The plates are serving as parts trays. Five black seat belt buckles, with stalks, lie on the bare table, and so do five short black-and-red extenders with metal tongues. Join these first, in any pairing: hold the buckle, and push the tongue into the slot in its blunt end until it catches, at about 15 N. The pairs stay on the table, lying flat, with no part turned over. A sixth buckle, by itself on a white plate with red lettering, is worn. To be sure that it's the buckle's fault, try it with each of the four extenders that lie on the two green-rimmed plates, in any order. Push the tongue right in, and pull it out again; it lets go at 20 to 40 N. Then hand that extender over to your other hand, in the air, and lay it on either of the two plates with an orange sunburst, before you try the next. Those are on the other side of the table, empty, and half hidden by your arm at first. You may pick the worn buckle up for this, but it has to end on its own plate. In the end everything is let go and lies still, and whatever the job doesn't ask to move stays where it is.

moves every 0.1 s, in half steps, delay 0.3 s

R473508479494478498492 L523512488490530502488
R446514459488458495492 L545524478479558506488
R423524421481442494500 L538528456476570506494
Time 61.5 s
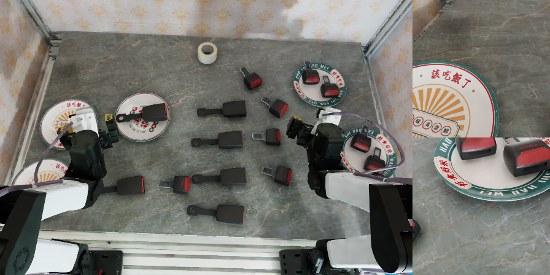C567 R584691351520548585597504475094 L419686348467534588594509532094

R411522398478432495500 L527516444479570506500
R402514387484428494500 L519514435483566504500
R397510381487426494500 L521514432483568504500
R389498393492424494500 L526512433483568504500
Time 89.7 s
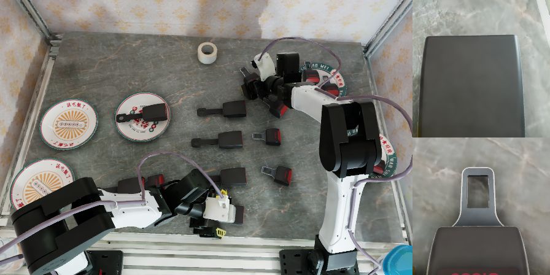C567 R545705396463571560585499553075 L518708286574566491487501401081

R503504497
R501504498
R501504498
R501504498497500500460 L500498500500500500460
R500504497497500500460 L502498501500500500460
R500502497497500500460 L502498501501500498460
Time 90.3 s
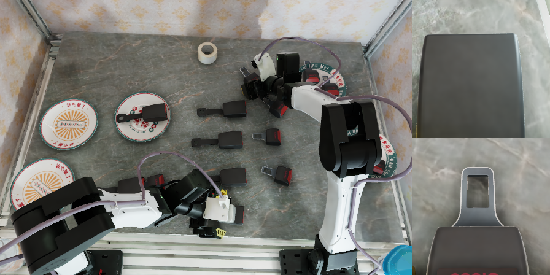C567 R545705396463571560585499553075 L518708286574567491487500401081

R500502497497498500460 L500498500501500498460
R500502497497500500460 L500498500501500498460
R500502497497498500460 L500498500501500498460
R497480485493496499490 L504494514500484497490
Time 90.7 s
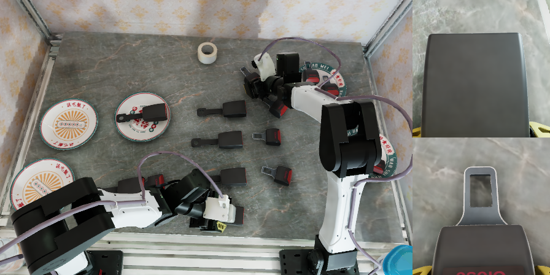C567 R545705396463571560585499553053 L518708286574567491487500401048

R496456471486494498490 L507490529501470496490
R488408468497480500490 L504494527501470498490
R481362470510468501490 L499500517501476498490
R500352435517456501490 L498500509500484497490
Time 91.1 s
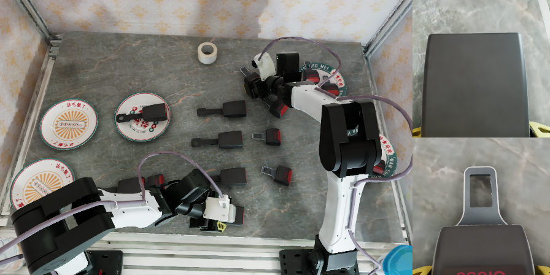C567 R545705396463572559585500553053 L518708287574567492489500401048

R524348407523450504490 L496500505500490497490
R553386369519448503490 L495500506501492498490
R568438340509448502490 L496500505501492498490
R555476324503446503490 L496500505501492498490
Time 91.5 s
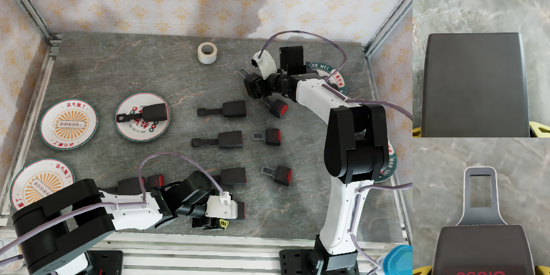C567 R544695390457574552578501563053 L519708288574568498497500400048

R536488316500442503490 L496500505501492498490
R513480309503438505490 L495498503501494498490
R499468307508436506490 L496498502
R494466303508436506490 L496498502
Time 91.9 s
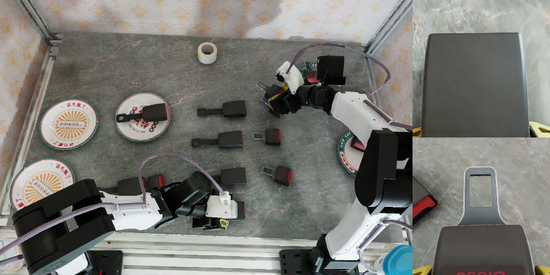C567 R558688369448573544565500576053 L519708289574567499499500400048

R493470302506438508490 L496498502
R492474306503444508490
R490480308501448508490
R475480310499450510490
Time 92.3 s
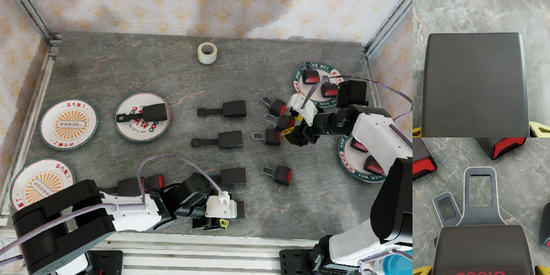C567 R562686343440574530544499590053 L519708289574567501501500400048

R461480312495452512490
R450486339506456508490
R450492368519462506490
R449526393515472507490
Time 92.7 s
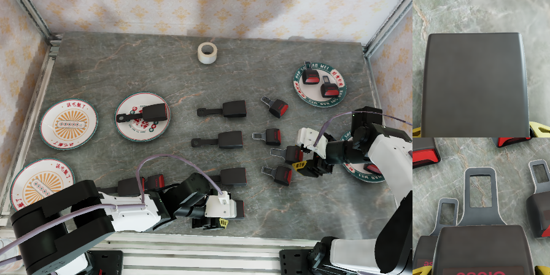C567 R564685319436575517522497597053 L518708289574567502502501400048

R444560408508478509490
R447580423495484512490
R456582441492488512490
R468558467495496512490
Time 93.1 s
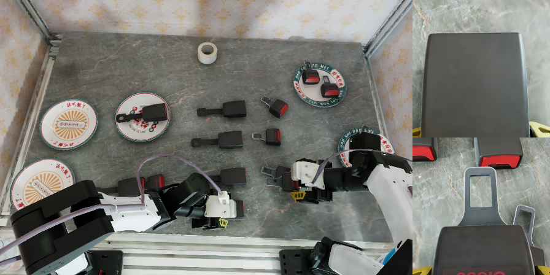C567 R559687301435575511506491599053 L518708289574567502502501400048

R473544477495500512490
R474526475495500512490
R472516468492498512490
R475508468492498512490
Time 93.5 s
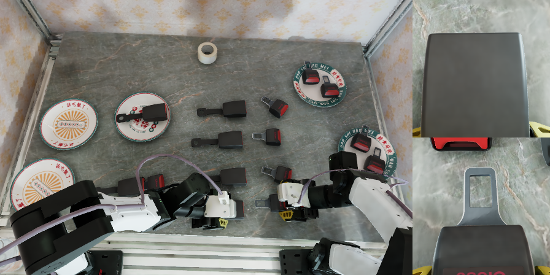C567 R554700293434575502499496600053 L518708289574567502502501400048

R479500469492500512490
R481496473492500512490
R482496472492500512490
R482496472492500512490
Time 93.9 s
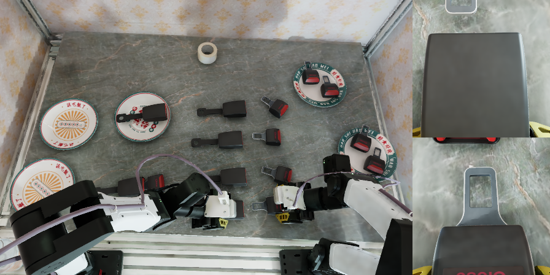C567 R553704292434575501498497600053 L518708289574567502502501400048

R482494472492500512490
R484494476494500510490
R487492484496500507490
R492492491
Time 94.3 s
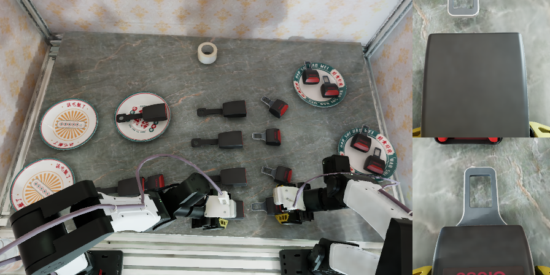C567 R552704291433574501498498600053 L518708289574567502502501400048

R495494493
R498498493
R501500493
R501500496
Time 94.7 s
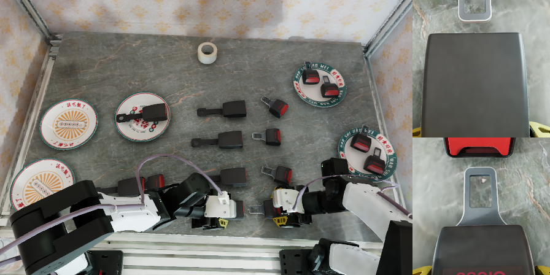C567 R551704290430572500498498600053 L518708289574567502501501400048

hold
hold
hold
hold
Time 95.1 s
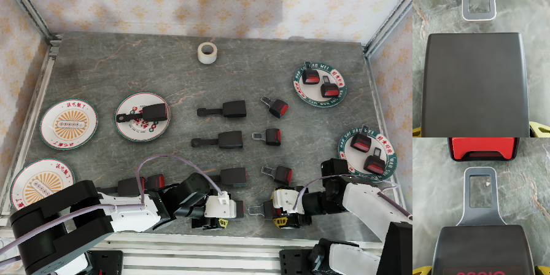C567 R550703289430571499498500600053 L518708289574567502501501400048

R495500512503506500490
R489500519506510500490
R486502517506508500490
R484502518507506501490
R487504512504502501490
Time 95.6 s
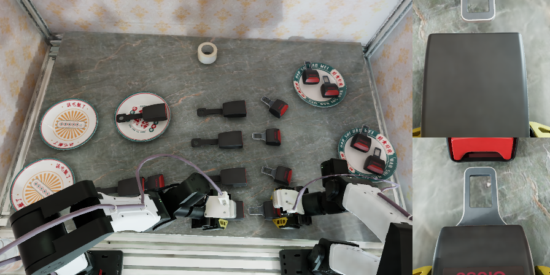C567 R550703288430571499499501600053 L518708289574567501501501400048

R488506505
R492504509
R495502512507500501490
R497500519509500502490
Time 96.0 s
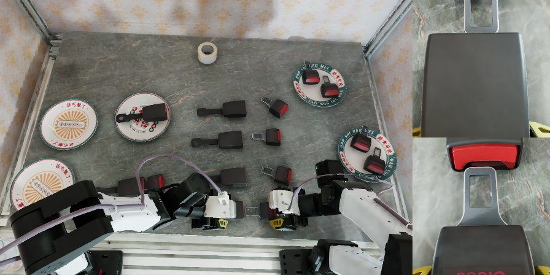C567 R548704287430572499501502600053 L518708289574567501501501400048

R497500519510500501490
R497500519510500501490
R497500519510500501490
R500500516507500501490
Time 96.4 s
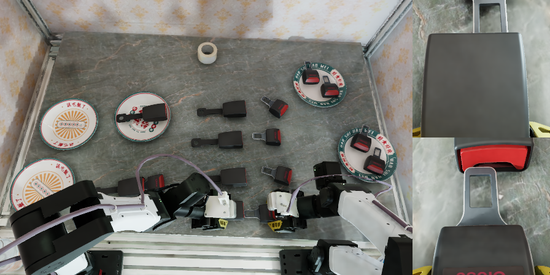C567 R547704286430572498501503600053 L518708289574567501501501400048

R499500510
R500500506
hold
hold
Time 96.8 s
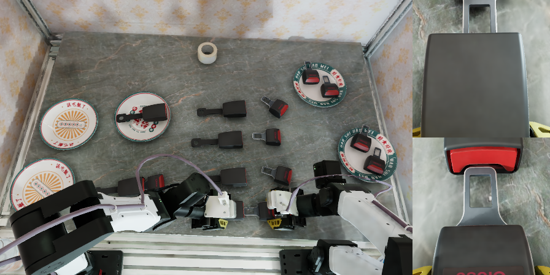C567 R547704288430572500501500600053 L518708289574567501501501400048

hold
hold
hold
hold
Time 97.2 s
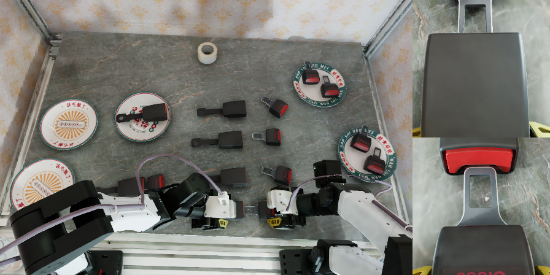C567 R547704289430572501501499600053 L518708289574567501501501400048

hold
R497498510500504500490
R493498518500508500490
R484498510502504501490
R479498497502498501490
R463490494501494508490 L519478503503502490490
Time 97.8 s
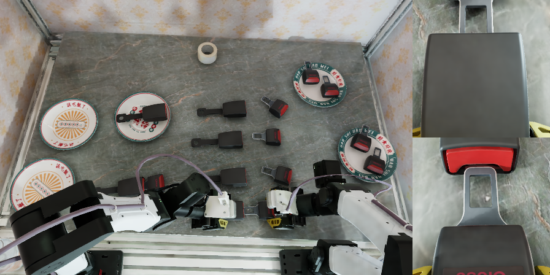C567 R547704289430572501501500600053 L518708289574567501501501400048

R449480496503496515490 L537458506507506480490
R443470499505496522490 L552436507512508471490
R442462500505498528490 L565416510516508463490
R442452503504494535490 L575398514519510456490
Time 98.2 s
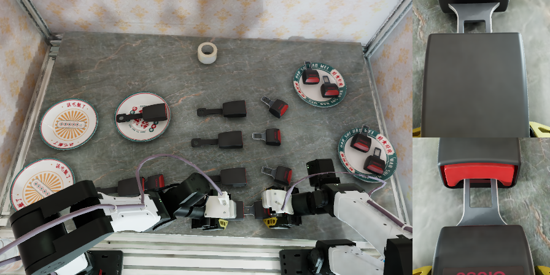C567 R543704289430571499498500600053 L518708289574567501501500400048

R448452503504494535490 L581388513520510452490
R448446500506490539490 L586374513523512446490
R443440502508488543490 L596358514525514440490
R442434500511486546490 L602348513529514435490
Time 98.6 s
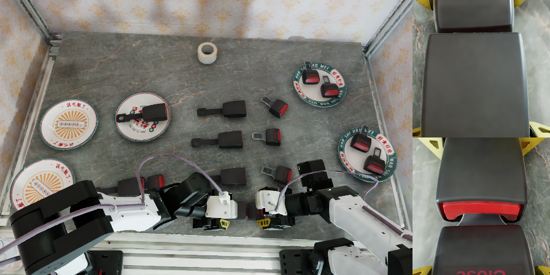C567 R539703288429570498498501600053 L519707288575566499499500400048

R439430501511484549490 L607338513530516431490
R458454503511488533490 L575390514522510453490
R475476508511494518490 L544442514514504475490
R491490508510498506490 L519476511508500488490
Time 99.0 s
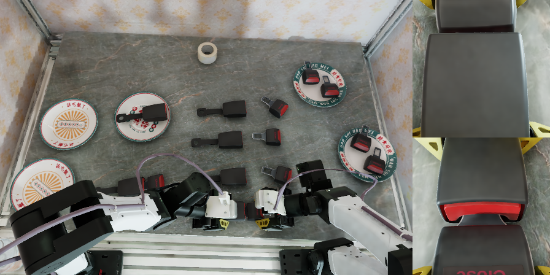C567 R539704288429570498500503600053 L519707288575566499499499400048

R506506508508502494490 L494508508503496503490
R512508508508502494490 L486516507500494506490
R515510507508502491490 L480522504499494510490
R515510507508502491490 L482522503499494510490
R513510509508502491490 L483522501501496508490
R512510508508502491490 L485518503502496507490
R512508508506502492490 L485518503502496507490
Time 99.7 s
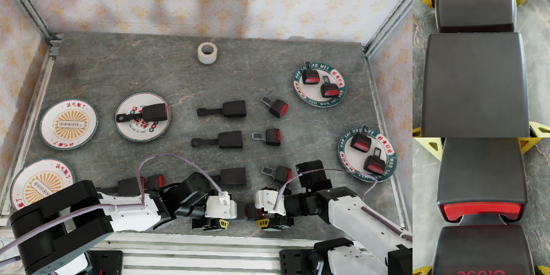C567 R539704288429570498500503600053 L518707288574567499499499400048

R512508508506502492490 L486518504502496507490
R512508508506502492490 L486518504502496507490
R510508506506502492490 L487516502500496506490
R509508505505502494490 L486516501500496506490
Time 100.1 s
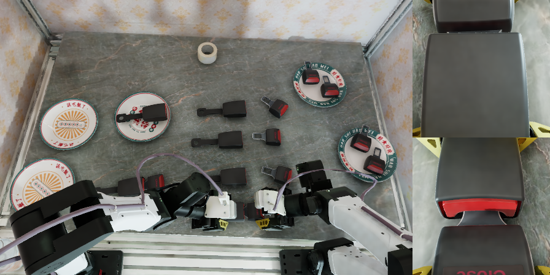C567 R539704288429571498500503600053 L518708288574567499499499400048

R509508505504502493490 L486516501500496506490
R509508502501502493490 L486516498499498507490
R508508499501502493490 L487516497498498506490
R507508498 L487516497496498507490
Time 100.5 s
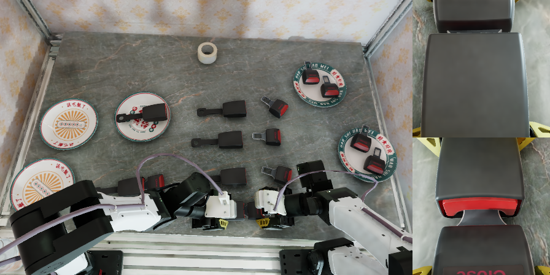C567 R539704288429571500500500600053 L518708289574567500500500400048

R507508498 L488516495496498507490
R507508498 L488516495496500507490
R507508498 L487516494496500507490
R507508498 L487516494496500507490
